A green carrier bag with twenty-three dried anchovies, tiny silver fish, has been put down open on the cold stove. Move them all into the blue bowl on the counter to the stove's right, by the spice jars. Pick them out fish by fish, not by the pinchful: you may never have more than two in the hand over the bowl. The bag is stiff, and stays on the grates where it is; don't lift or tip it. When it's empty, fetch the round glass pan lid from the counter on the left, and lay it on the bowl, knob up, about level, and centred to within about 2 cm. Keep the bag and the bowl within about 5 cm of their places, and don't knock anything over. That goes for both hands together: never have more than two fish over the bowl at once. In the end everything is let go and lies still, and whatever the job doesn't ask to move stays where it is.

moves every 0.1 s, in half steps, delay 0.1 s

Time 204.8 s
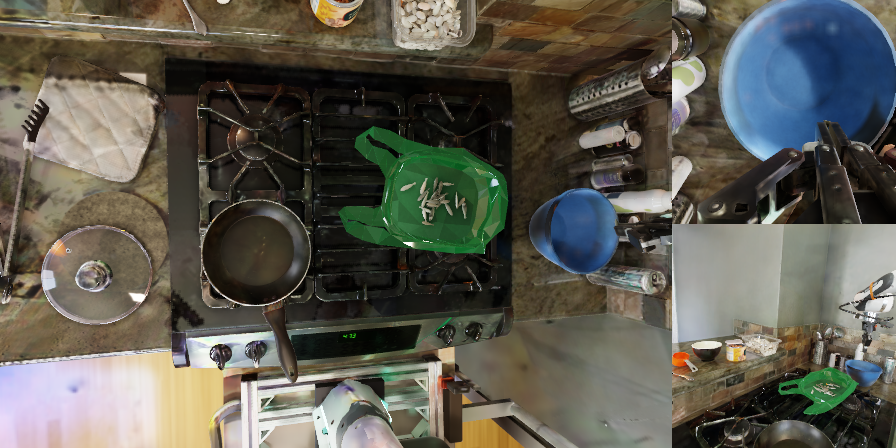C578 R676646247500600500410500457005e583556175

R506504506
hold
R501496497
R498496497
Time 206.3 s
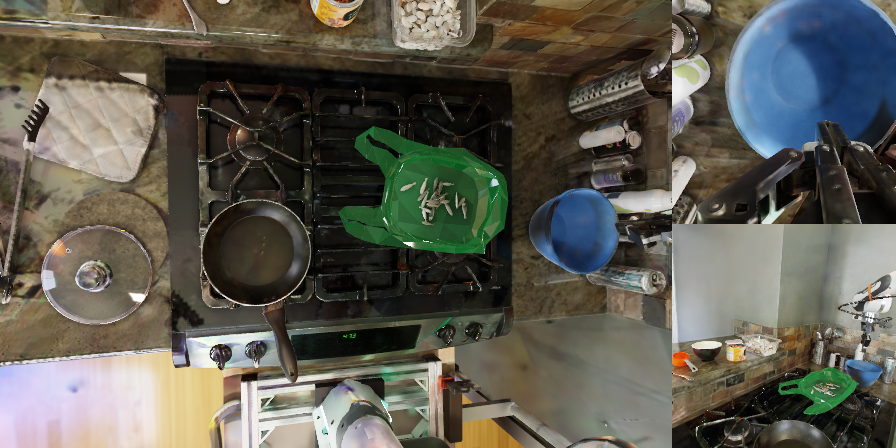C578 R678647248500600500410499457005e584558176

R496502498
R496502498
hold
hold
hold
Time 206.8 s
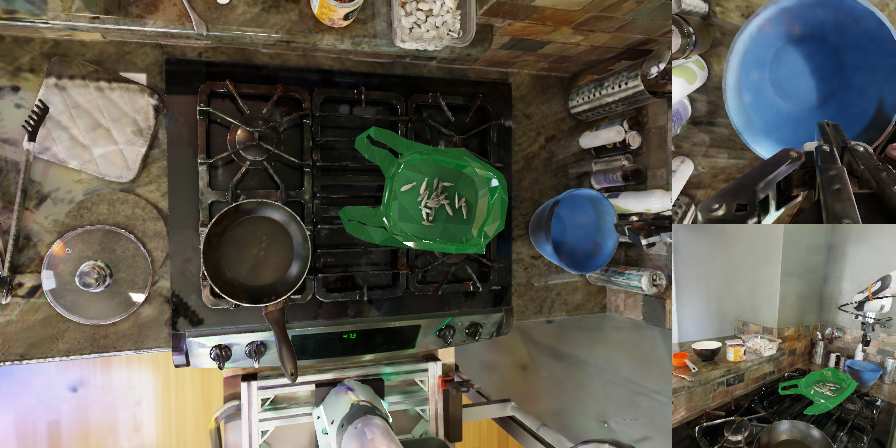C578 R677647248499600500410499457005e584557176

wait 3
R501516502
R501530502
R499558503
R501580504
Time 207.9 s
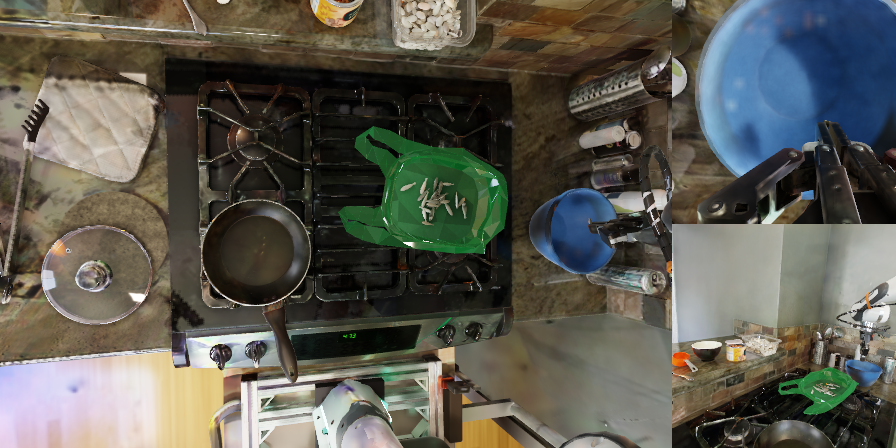C578 R674661247499600499410498457005e585559178

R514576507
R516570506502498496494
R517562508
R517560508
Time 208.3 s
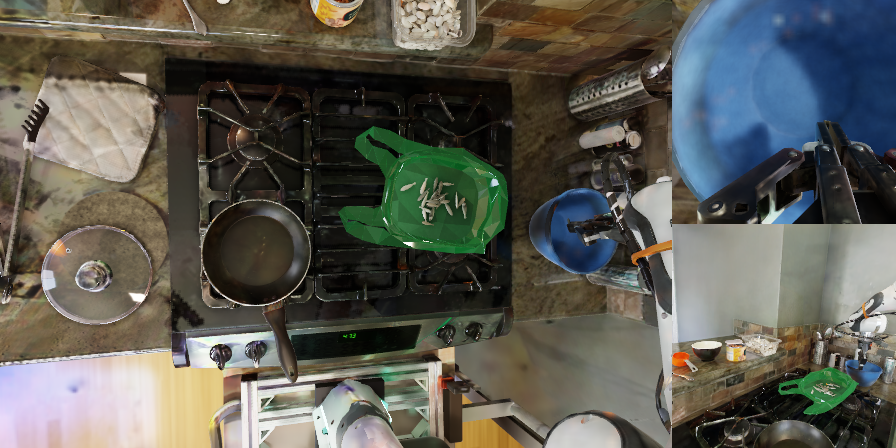C578 R674673247499600499410499456006e586562181

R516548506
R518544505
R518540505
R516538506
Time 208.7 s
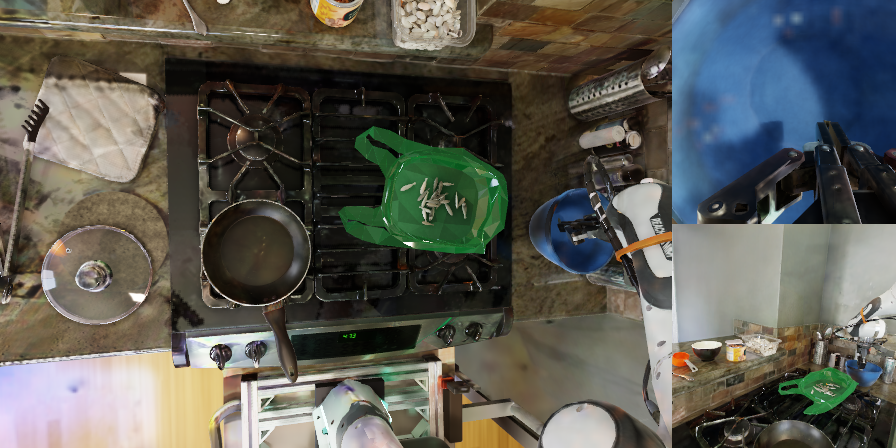C578 R674679247500600499410499456006e587564182

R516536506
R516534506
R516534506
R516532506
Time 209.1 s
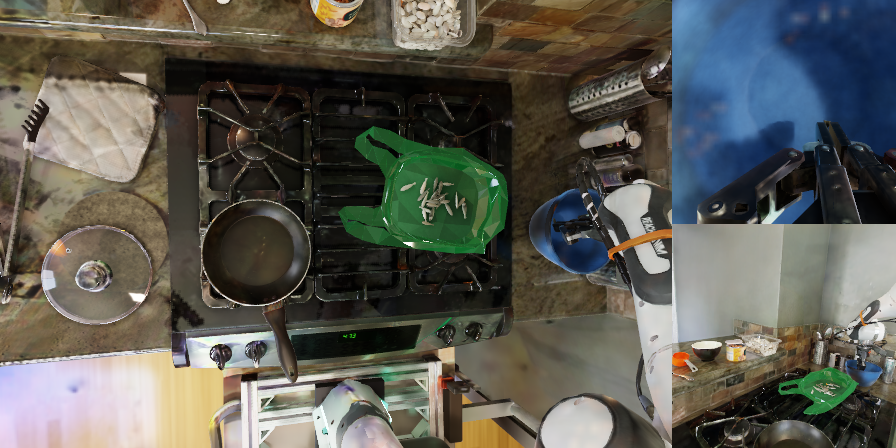C578 R674683247500600499410499456006e588565183

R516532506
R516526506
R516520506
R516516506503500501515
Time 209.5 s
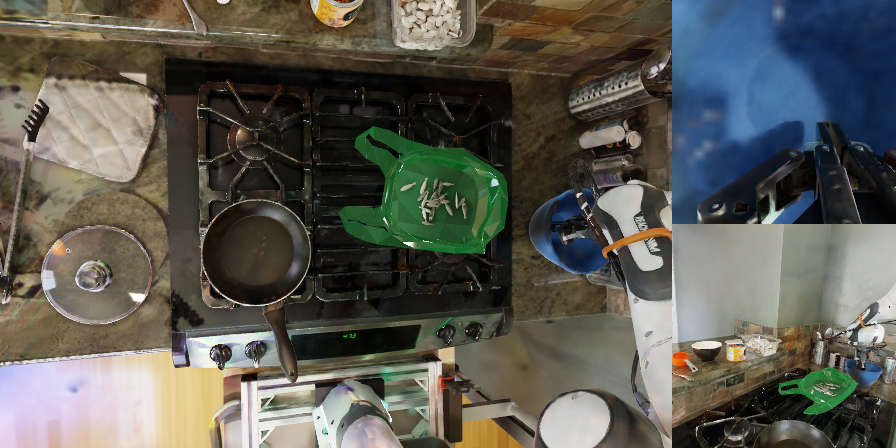C578 R674685247500600499410499456006e589566184

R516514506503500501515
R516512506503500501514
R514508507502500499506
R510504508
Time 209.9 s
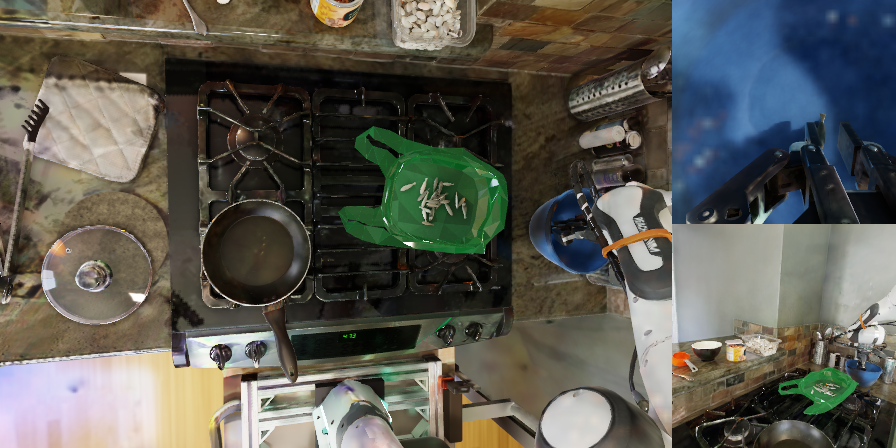C578 R675687247500600500410500456021e590567184

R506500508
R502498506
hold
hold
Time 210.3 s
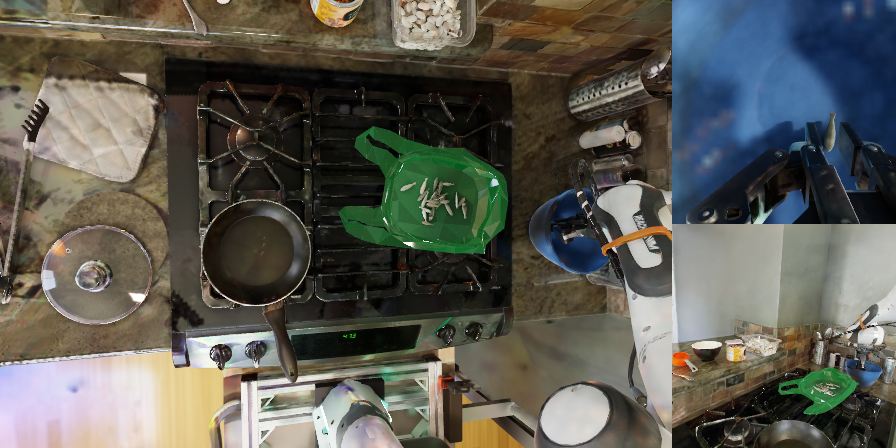C578 R676687248500600500410500456021e590568185

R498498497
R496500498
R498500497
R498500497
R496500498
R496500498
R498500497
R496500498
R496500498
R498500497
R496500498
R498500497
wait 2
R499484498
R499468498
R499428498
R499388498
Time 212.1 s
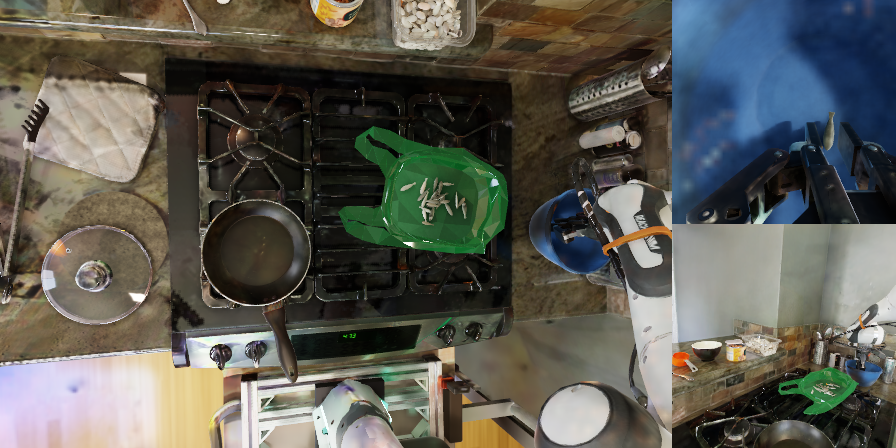C578 R676687248500600500410500456021e590567184

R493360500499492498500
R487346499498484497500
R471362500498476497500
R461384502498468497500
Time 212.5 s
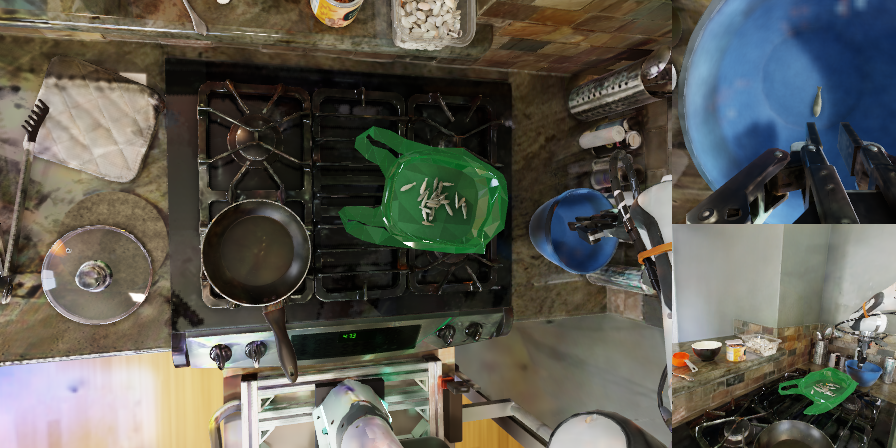C578 R675669249499600501411500453021e587561180

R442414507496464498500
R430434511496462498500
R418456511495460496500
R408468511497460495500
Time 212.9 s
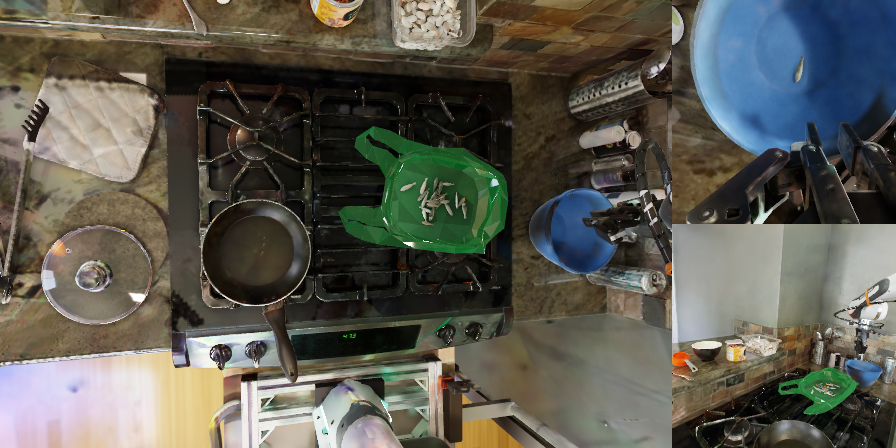C578 R667655253498600501419500441021e582556175

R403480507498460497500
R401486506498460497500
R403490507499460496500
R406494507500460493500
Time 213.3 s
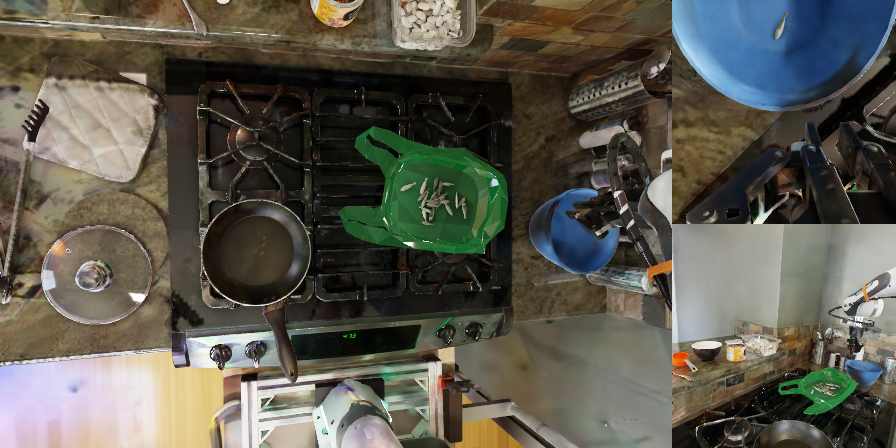C578 R653653256497600500431498427021e577552172

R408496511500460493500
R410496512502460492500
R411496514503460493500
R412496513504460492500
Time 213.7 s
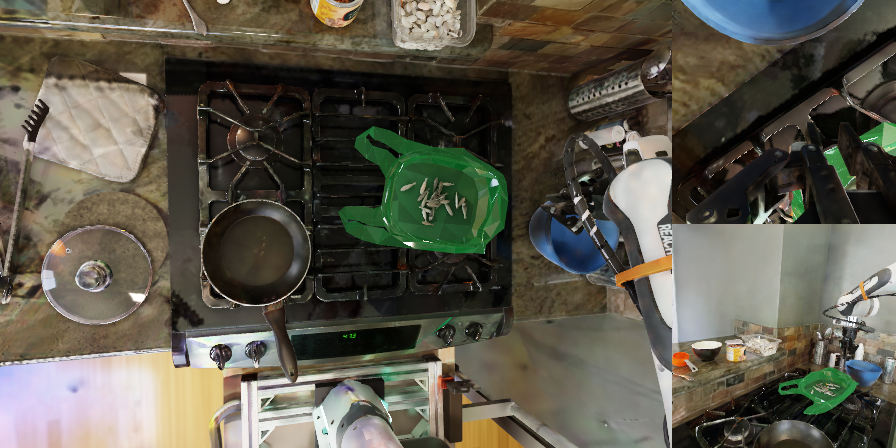C578 R638653260497600499445497416021e572549169

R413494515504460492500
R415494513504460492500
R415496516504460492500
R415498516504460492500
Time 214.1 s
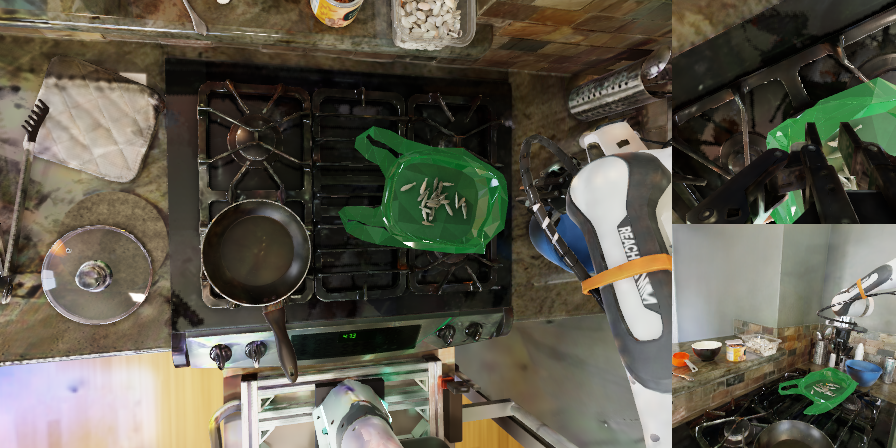C578 R623653263497600499461497408021e568547167

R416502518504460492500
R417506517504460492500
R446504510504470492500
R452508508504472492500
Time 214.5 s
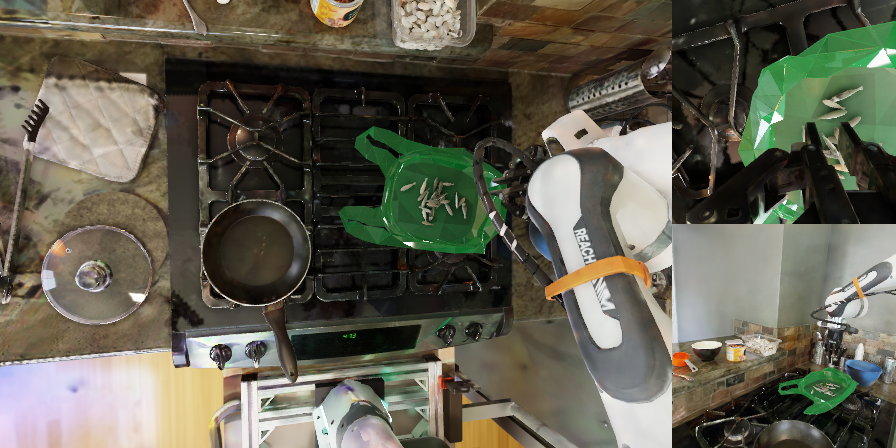C578 R609654267497600499477498403021e565546165

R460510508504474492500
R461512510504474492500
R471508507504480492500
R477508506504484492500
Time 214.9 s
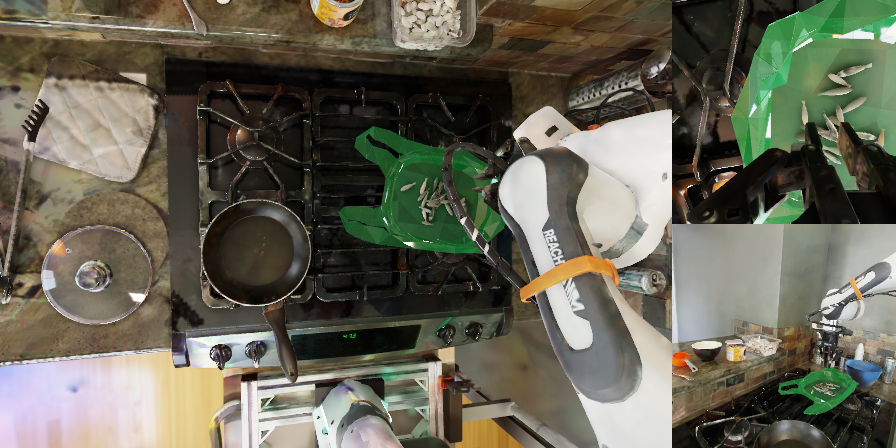C578 R602657268497600498487498401021e563546166

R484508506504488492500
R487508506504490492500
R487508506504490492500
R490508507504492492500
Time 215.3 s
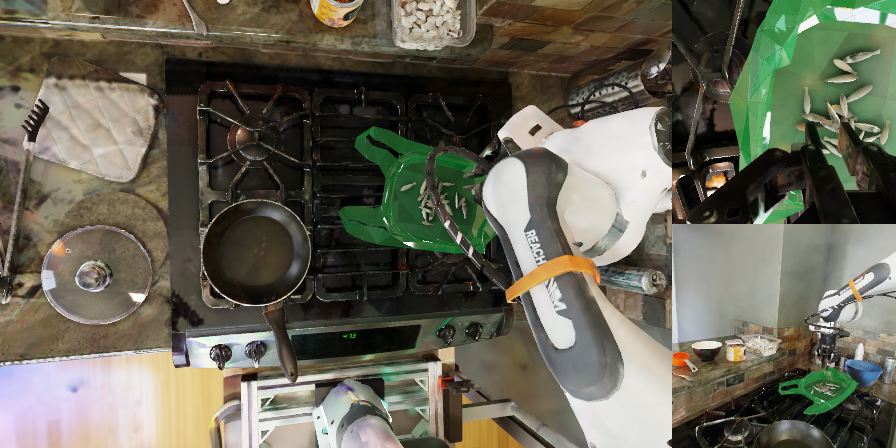C578 R598658269497600498491498400021e562546166

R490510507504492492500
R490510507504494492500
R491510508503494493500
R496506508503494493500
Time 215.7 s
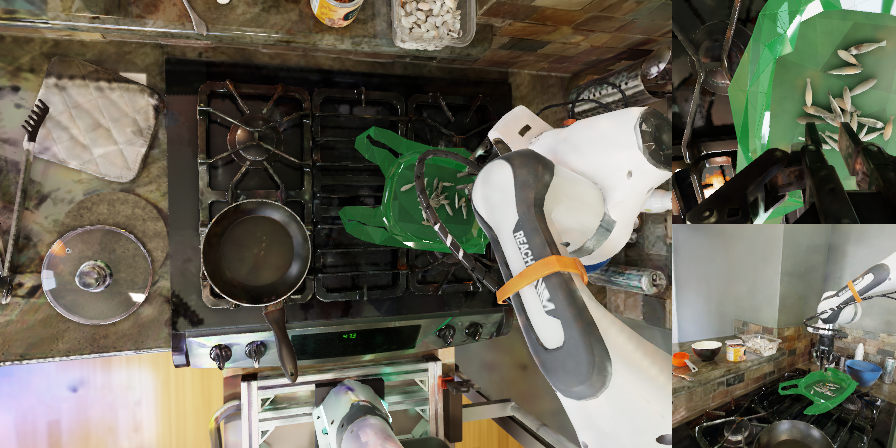C578 R595660269497600498492498400021e562546166

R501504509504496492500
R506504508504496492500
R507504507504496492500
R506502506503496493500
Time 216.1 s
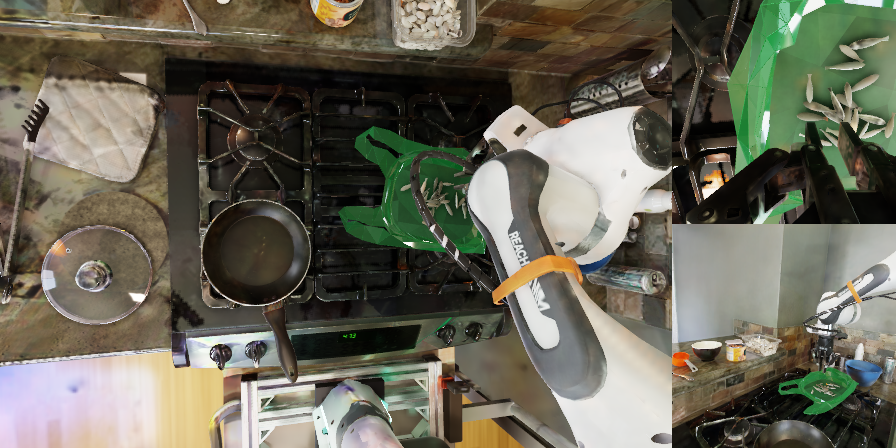C578 R594660269497600498493498400021e562546166

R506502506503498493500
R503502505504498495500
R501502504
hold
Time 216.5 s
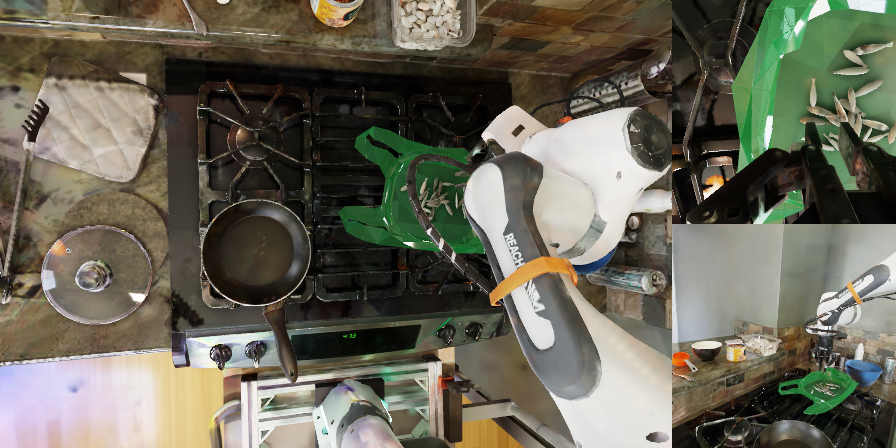C578 R595660270500600500495500400021e562546166

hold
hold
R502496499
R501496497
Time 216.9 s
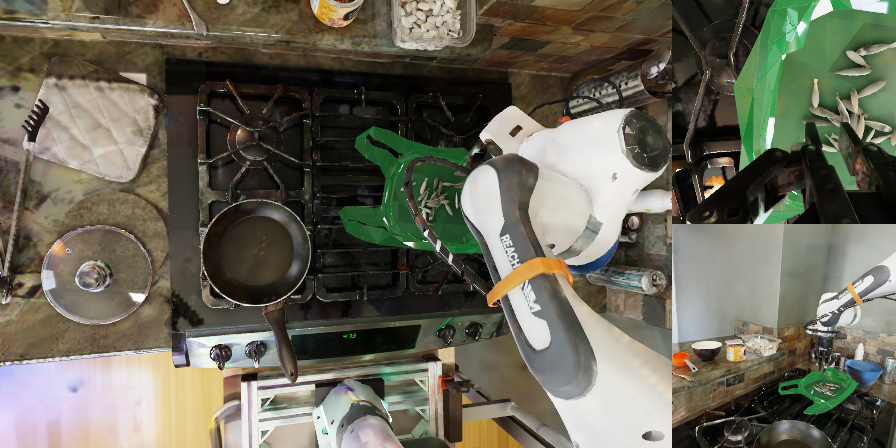C578 R595661270500600500495500400021e562546166

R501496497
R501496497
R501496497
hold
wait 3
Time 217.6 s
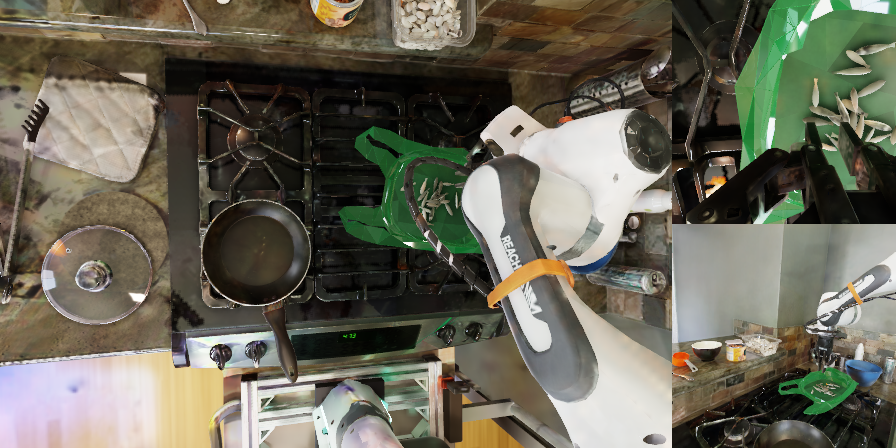C578 R595660270500600500495500400021e561546166

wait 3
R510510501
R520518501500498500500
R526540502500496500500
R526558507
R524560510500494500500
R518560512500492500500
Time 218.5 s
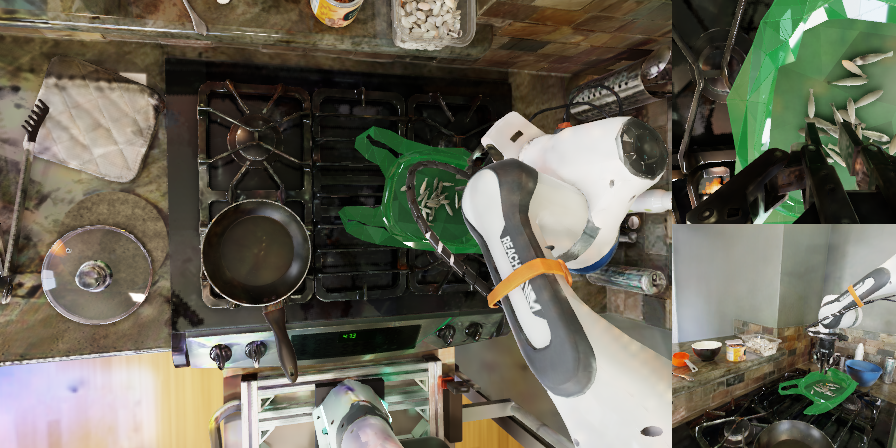C578 R597664269500600500494500400021e562546167

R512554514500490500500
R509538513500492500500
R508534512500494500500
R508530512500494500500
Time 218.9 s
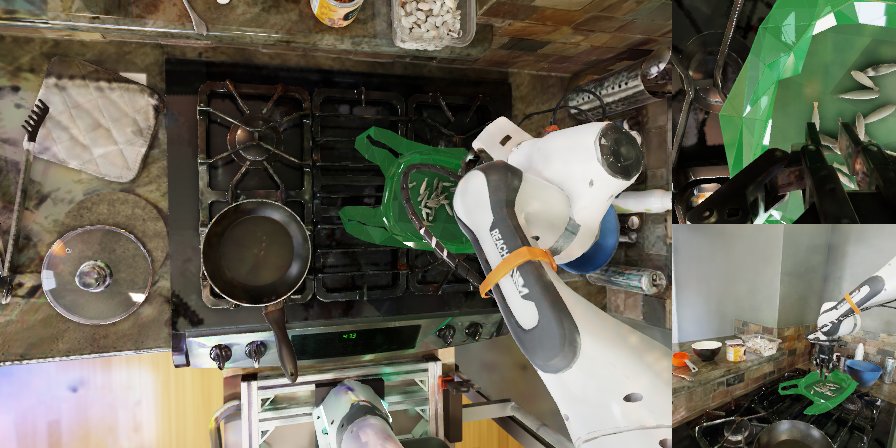C578 R598670269500600500495500400021e563548170

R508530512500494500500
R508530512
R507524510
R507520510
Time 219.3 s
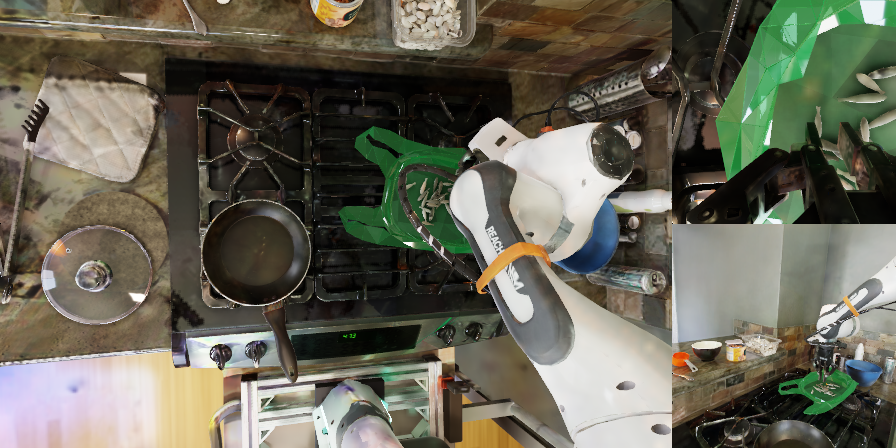C578 R598673269500600499496499400021e564549171

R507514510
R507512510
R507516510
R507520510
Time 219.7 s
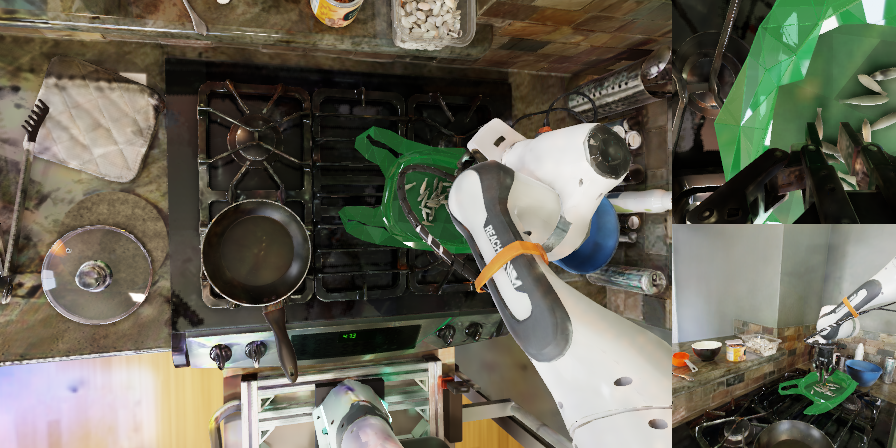C578 R598674269500600499496499400021e564549172

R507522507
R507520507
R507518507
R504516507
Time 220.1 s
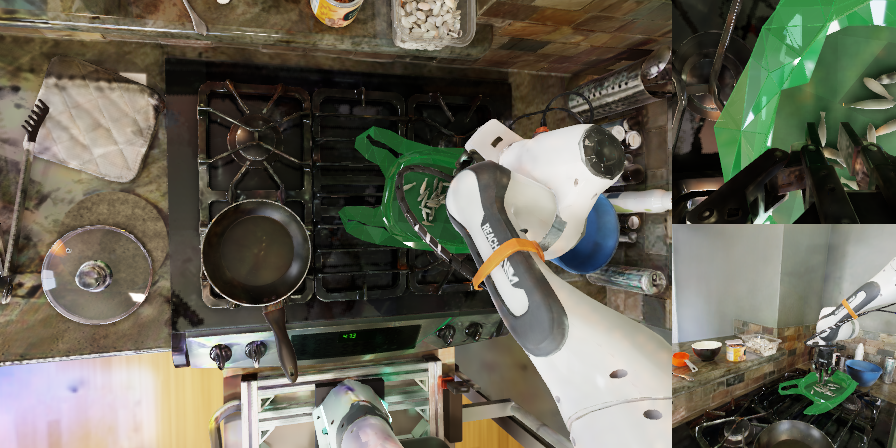C578 R599675270500600499497499400021e564550173

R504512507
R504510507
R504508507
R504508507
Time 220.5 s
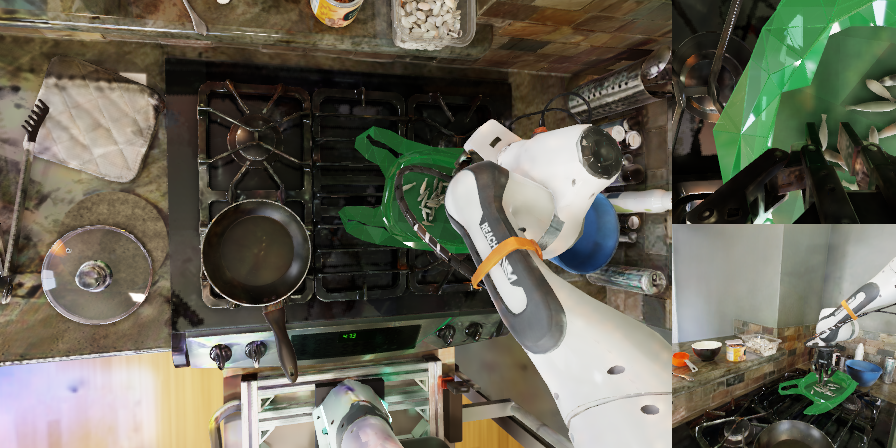C578 R599676270500600499497499400021e565550173

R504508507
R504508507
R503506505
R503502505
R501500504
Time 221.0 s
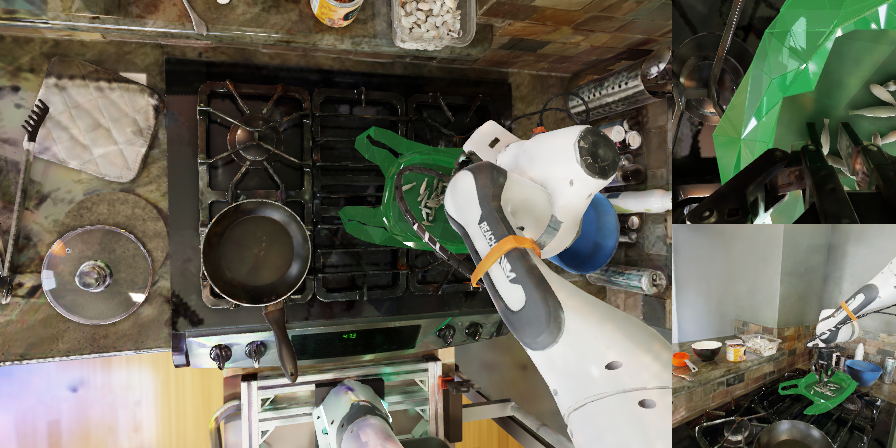C578 R599677270500600499498499400021e565550174

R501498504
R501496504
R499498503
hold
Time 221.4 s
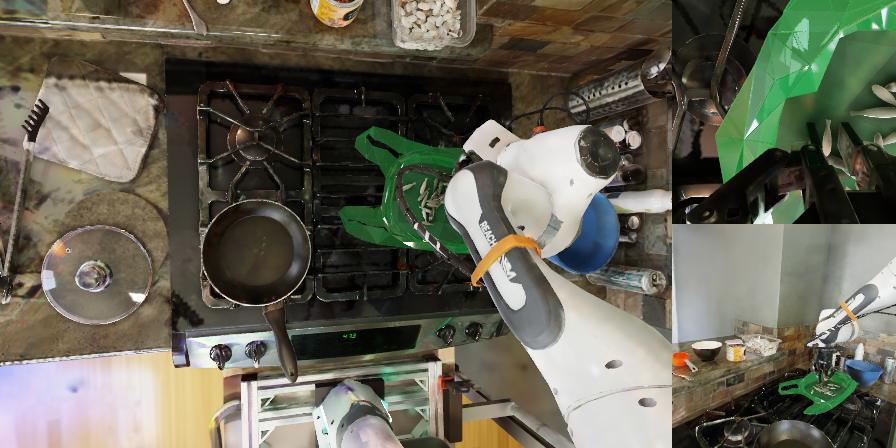C578 R599677270500600500498500400021e565550174

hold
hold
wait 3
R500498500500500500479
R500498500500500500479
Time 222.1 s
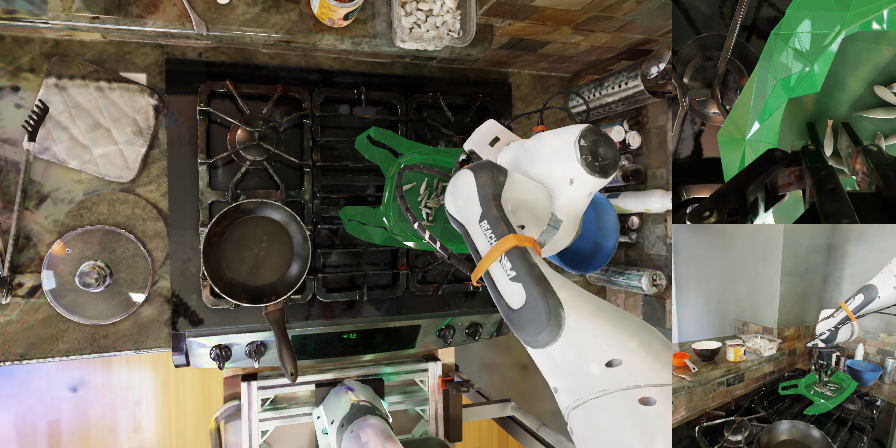C578 R599677271500600500498500400019e565550174

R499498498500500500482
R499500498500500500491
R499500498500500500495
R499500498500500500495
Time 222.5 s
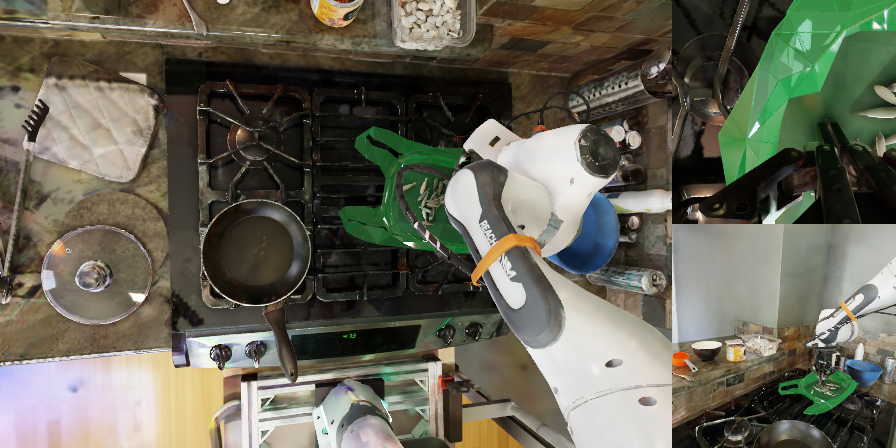C578 R599677271500600500498500400004e565550174

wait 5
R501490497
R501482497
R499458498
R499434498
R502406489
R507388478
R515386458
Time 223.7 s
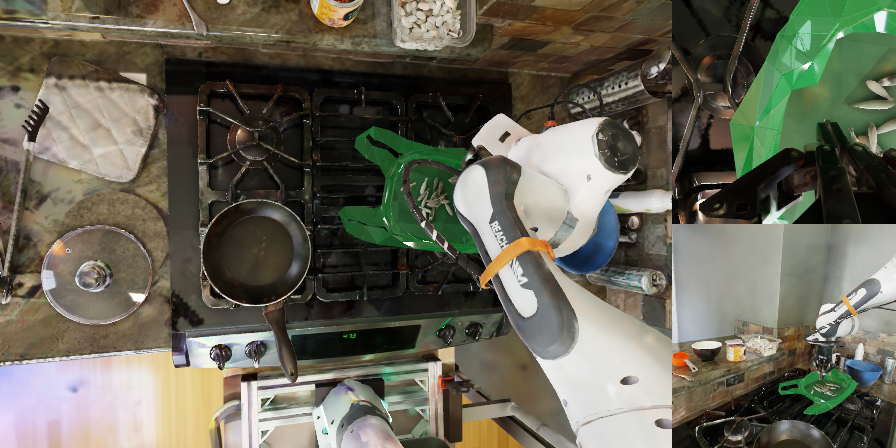C578 R600670271501600500498500400004e564549171

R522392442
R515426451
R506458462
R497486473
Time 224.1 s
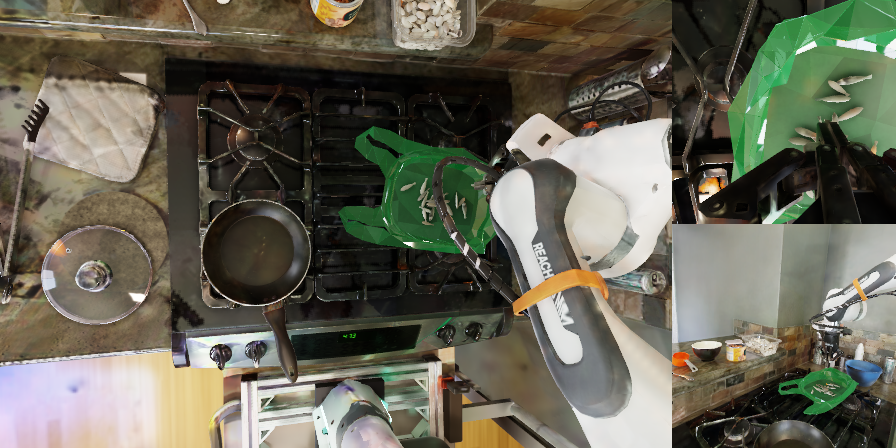C578 R603655267501600500497500400004e562545163

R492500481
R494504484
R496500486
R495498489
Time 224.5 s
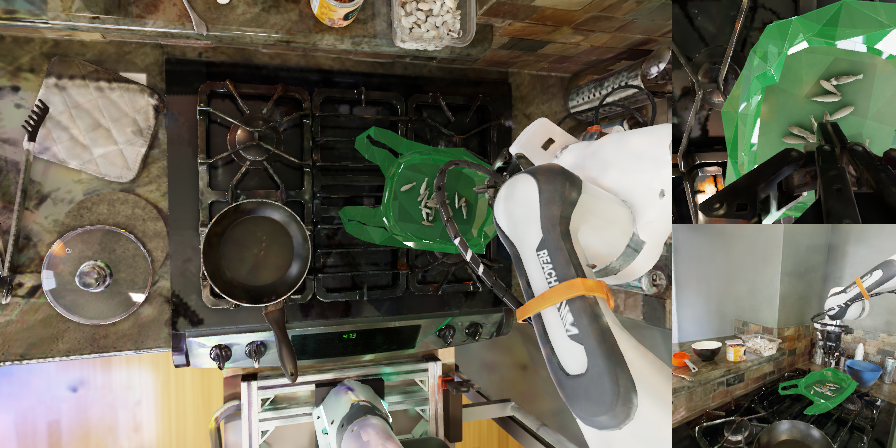C578 R603655265501600500498500400004e562544161

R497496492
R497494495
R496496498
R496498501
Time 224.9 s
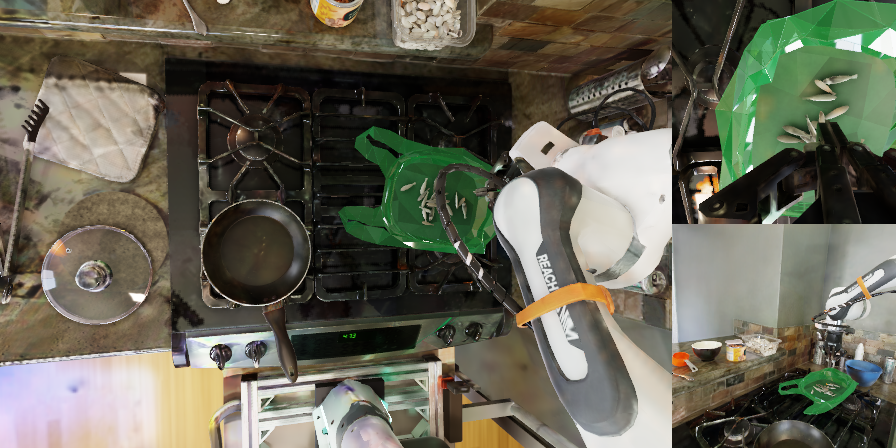C578 R603654264501600500498500400004e561544160

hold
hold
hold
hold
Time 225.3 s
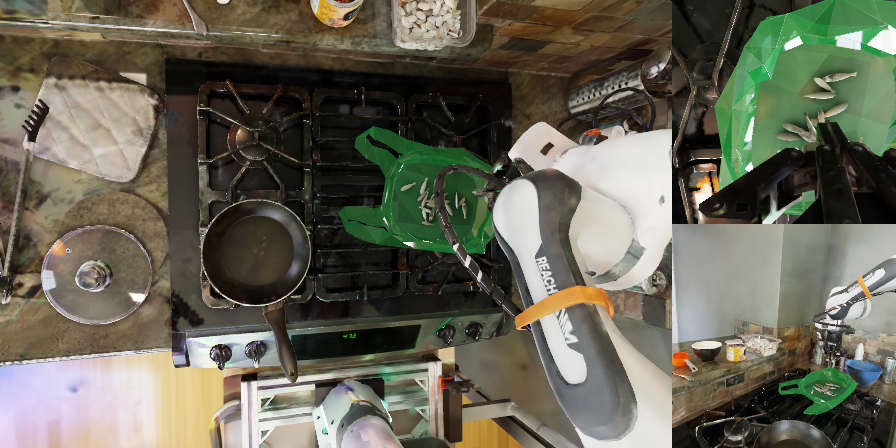C578 R602654263501600500499500400004e561544160

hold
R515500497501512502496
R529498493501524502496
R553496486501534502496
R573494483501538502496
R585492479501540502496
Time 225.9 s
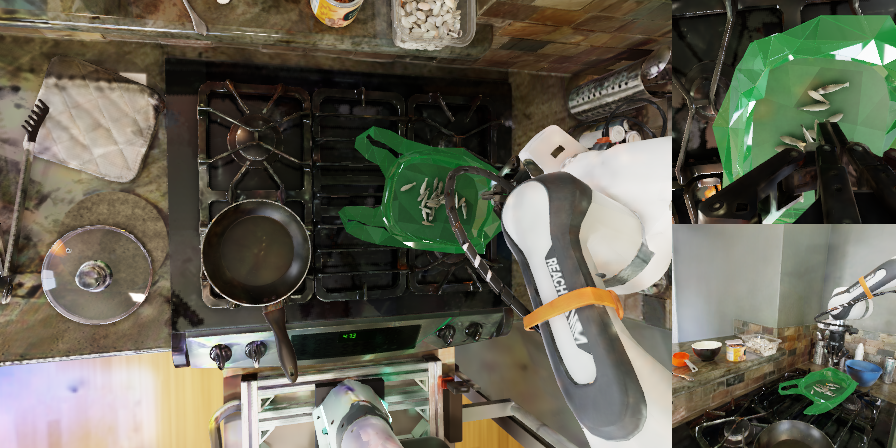C578 R607654261501600500489500401004e562544159

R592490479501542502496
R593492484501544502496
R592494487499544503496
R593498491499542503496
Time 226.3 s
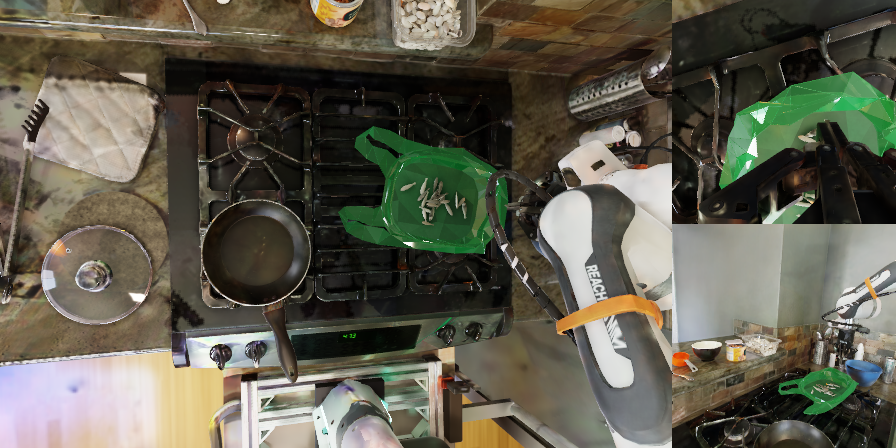C578 R621653256502600500471501404004e564544159

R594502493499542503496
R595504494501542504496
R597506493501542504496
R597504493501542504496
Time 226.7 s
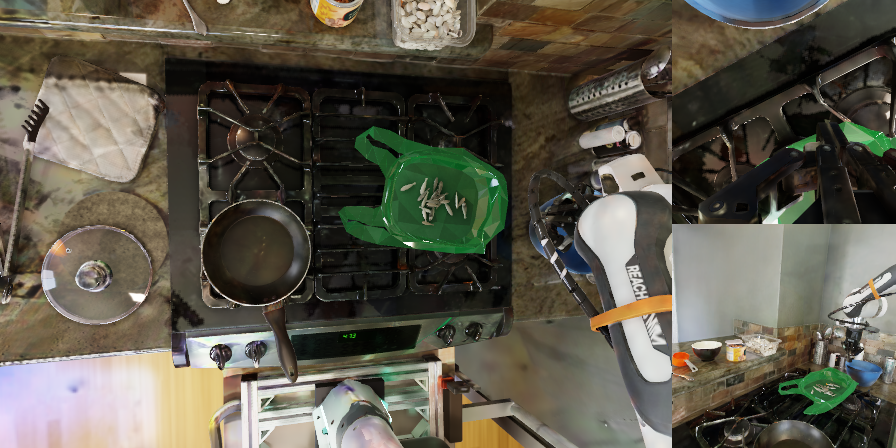C578 R635652252502600500453501412004e567545160

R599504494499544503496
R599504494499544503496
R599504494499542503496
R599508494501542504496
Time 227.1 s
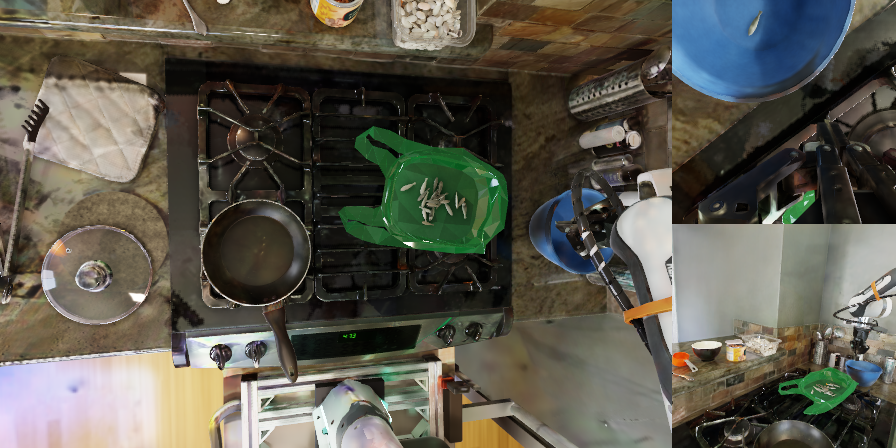C578 R648652247502600500437501423004e571547163

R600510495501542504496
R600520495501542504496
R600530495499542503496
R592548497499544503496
